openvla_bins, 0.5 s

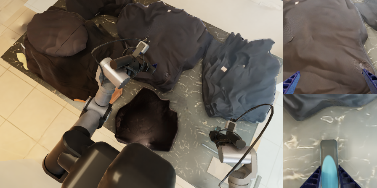R 418 226 923, 18 -10 98, 91 39 -13, 27. L 36 -187 869, 54 -40 74, 75 62 -22, 103. Camera 981, 0 -31 -95

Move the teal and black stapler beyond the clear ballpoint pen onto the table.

128 129 135 129 128 128 135 128 128 128 128 128 128 255
